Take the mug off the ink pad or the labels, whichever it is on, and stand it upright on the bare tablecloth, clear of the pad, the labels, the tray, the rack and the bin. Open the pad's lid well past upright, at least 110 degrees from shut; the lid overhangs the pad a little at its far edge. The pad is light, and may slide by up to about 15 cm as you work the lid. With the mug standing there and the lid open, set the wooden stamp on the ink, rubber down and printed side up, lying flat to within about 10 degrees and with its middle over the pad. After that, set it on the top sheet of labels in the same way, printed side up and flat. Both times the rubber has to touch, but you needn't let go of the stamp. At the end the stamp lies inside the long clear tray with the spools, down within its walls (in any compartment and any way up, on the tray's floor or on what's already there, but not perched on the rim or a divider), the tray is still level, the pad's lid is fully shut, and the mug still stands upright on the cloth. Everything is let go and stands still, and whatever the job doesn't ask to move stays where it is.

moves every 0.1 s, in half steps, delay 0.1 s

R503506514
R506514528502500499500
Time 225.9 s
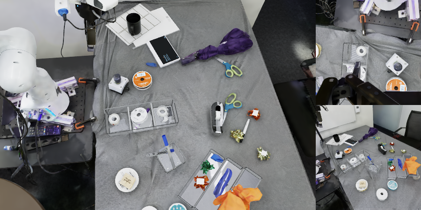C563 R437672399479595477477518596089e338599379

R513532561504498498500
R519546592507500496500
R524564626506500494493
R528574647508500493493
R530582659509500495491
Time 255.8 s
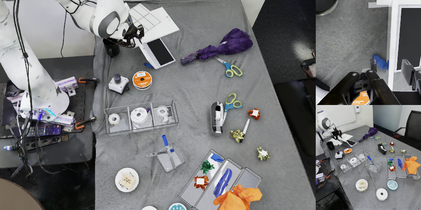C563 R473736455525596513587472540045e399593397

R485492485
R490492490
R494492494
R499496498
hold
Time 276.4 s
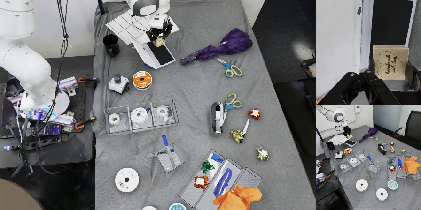C563 R502746466500600499587501549049e415612423

R516586521
R513566516
R509552513
R506540511
R506534511
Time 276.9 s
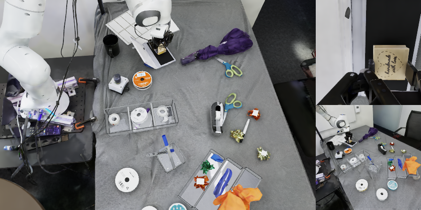C563 R504762468500600498589501546049e422622430

R505528509
R505526509
R502522508
R499522507
R498522505
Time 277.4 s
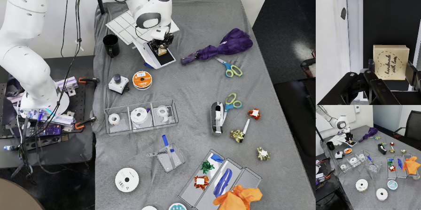C563 R504764468500600498589501546049e423623431

R498522505
R497522504
R497522504
R497522504
R497522504
R497506504503496501490
R497490504503494501490
R496458509503490501490
R492426514503488501490
R475418537503484501490
R452420554501484502490
R426446586499482503490
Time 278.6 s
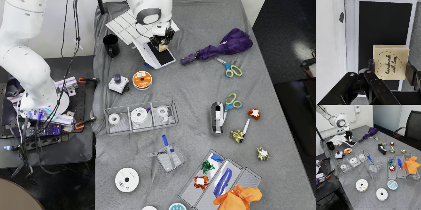C563 R505758473501600501587499549049e421621430

R407472608497482504490
R393492625495482503490
R393500637495482503490
R400504637495482503490
R410506636496482500490
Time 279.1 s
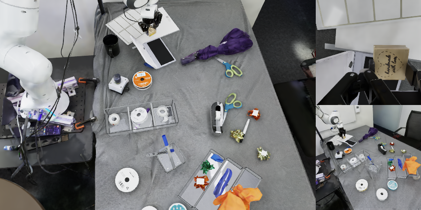C563 R488753496500600502581499559049e413619435

R428512615496486500490
R442518598496488500490
R466536562494492501490
R484552536494494501490
R498558513494496501490
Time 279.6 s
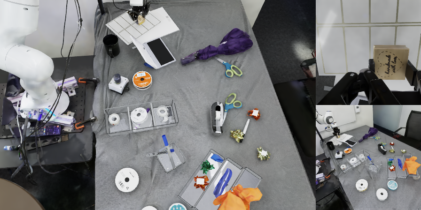C563 R474755517500600502576499565049e408624442

R504558503
R504548503
R506538506
R505530509
R503524510
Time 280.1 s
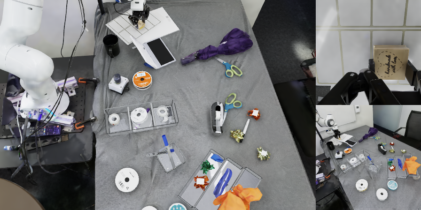C563 R474764516500600499575501566049e409630445

R502518508
R499518507
R498518505
R498516505
R498516505
R498516505
R498516505
R498516505
R498502505
R500486504
R499448503
R500410500500496500490
R511372474500494500490
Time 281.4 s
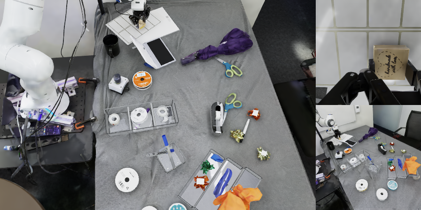C563 R475763518500600500575500566049e410630445

R518346445498492501490
R532358396496490502490
R540380357496490505490
R546414326496490505490
R548438314497488506490
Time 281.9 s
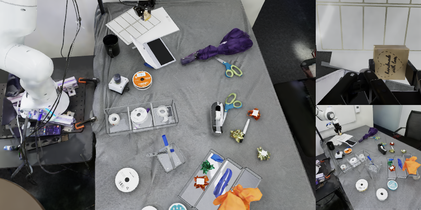C563 R485742509502600501574498568049e409618436

R539452310497488506490
R531456312498488505490
R511460312499488503490
R493462312501486502490
R464468314501486502490
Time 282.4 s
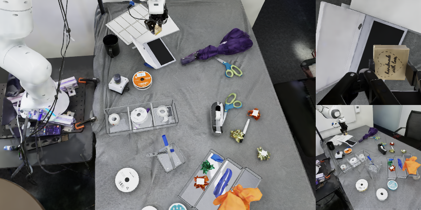C563 R498735476501600499571500570049e411608422

R442474315502486504490
R419480319504488503490
R403486323505488502490
R390488325505488502490
R383490329505486502490
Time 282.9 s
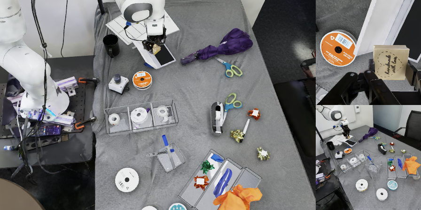C563 R494734442500600497568502573049e406598406

R382490332507486501490
R383490336507486501490
R385490340509488500490
R385492344510488501490
R388492350512488500490
